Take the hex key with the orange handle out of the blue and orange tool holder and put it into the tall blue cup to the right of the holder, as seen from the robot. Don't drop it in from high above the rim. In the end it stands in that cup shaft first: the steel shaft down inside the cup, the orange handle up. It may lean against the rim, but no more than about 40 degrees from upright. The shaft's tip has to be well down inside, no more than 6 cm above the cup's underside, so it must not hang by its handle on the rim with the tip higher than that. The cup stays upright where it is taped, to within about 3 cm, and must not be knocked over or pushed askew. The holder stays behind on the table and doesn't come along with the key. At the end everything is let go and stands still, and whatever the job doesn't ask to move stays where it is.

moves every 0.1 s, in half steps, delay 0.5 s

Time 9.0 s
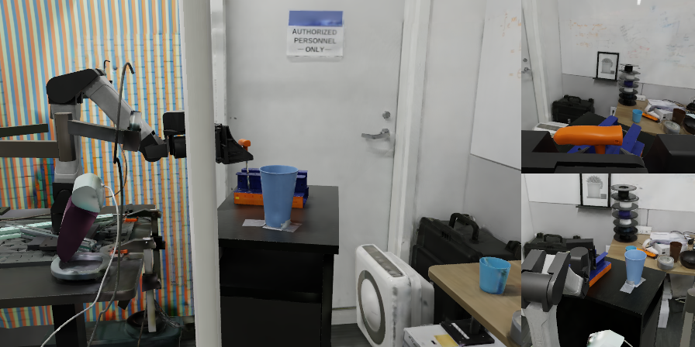C514 R490566550594498533533493406040

R500498500500500500460
R500498500500500500460
R500498500500500500474
R500498500500500500492
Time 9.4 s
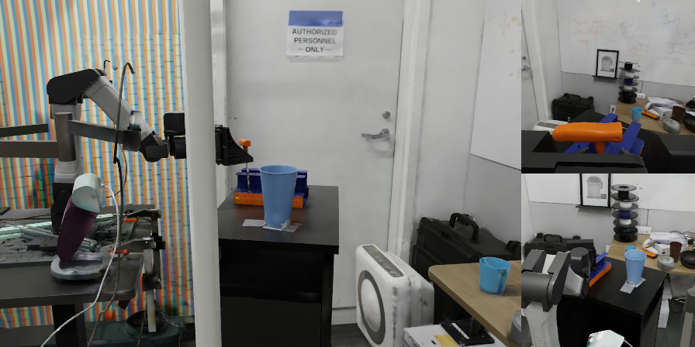C514 R490567549594499533533494406040

R500498500500500500492
R500500500500500500492
R500488500
R502476501499500504492
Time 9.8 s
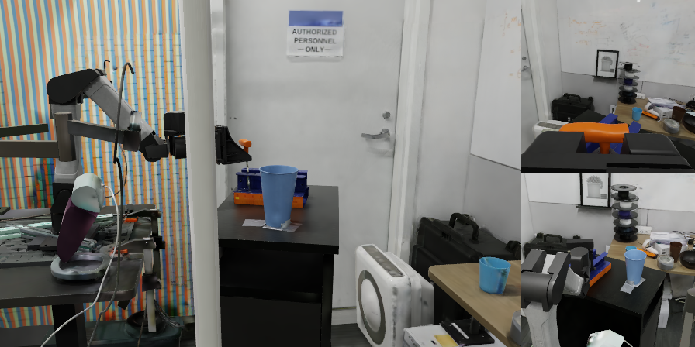C514 R490566549594499533533494406009

R499450502
R495426503
R491394503
R488372505500500494492
R486364504500500494492
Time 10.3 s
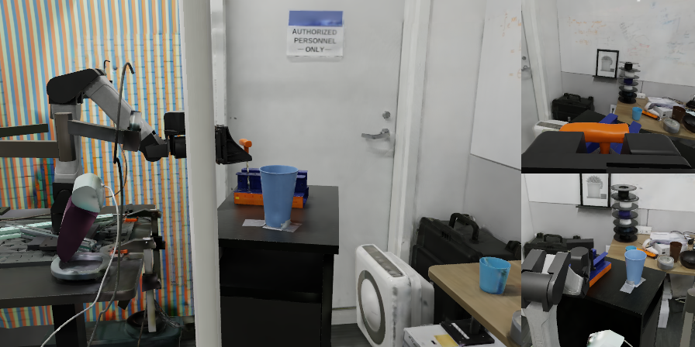C514 R491566550594499533533494406009

R484370503
R485414501
R485456499
R485494499
